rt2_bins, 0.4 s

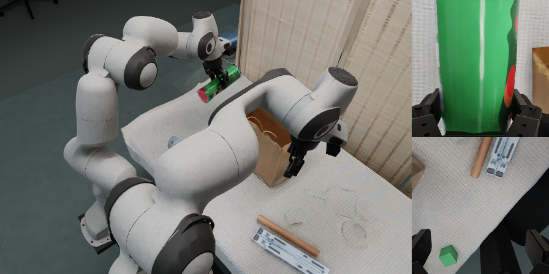R 435 -118 401, -12 10 -99, -80 -60 3, 85. L 618 434 226, 16 -14 -98, 6 -99 15, 59. Camera -82 -411 1170, 38 51 -77, 80 -60 0

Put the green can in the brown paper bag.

0 134 141 132 138 131 149 0 122 115 163 120 111 109 199
